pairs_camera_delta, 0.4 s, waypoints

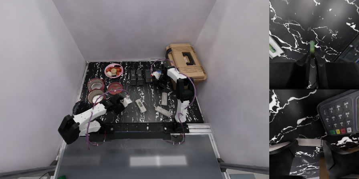R 272 -35 1083, -18 41 89, 45 -77 45, 61. L -118 182 943, 40 26 88, 51 74 -45, 9. Camera 952, 0 -50 -86

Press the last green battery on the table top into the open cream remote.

R: position x=+0 y=+0 z=+0 rotation rx=+0.1 ry=+0.0 rz=+0.0 grip=-6 | L: position x=+55 y=-41 z=-27 rotation rx=-11.4 ry=-17.2 rz=-23.3 grip=-9
